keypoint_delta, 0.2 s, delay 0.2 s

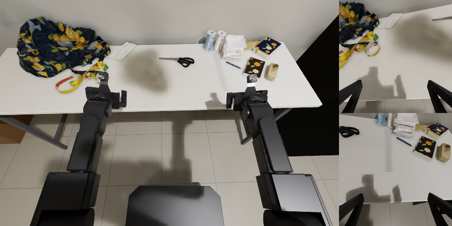R 302 517 387, 11 54 83, 99 -15 -3, 99. L -249 502 394, -9 51 85, 98 18 0, 99. Base. Camera 642, -1 87 50, 100 1 0

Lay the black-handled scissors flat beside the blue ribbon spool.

L500500500 B520502500
